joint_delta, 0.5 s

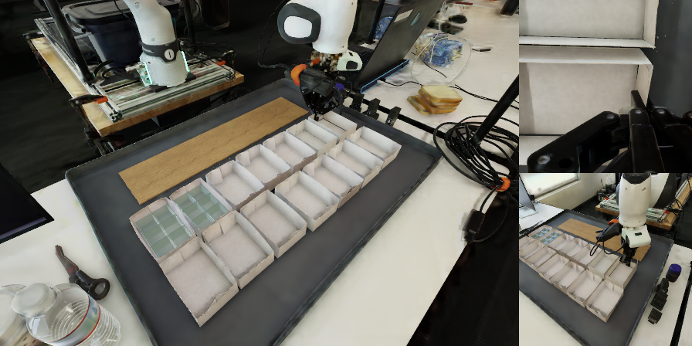R joints 21 31 2 -120 -3 152 -65, 529 230 14, 0 0 -100, -100 -2 0, 2. Camera 919 -362 469, -52 47 -72, 66 75 1

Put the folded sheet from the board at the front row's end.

R498500503498503501499528
